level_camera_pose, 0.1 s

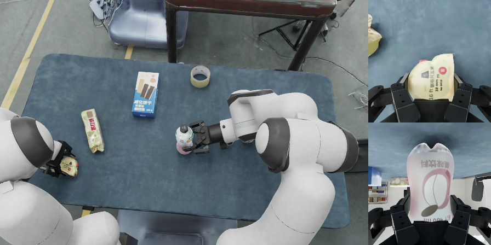R 17 1077 447, -95 29 -13, 13 0 -99, 60. L -452 1135 361, 30 95 -9, -28 0 -96, 61. Camera 1162, 1 90 44, 100 -1 0
R504769362405529487513500401060 L387784340530595491472500404061

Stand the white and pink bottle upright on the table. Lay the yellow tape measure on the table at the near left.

R504769362405529487513500401021 L387784340530595492472500404082
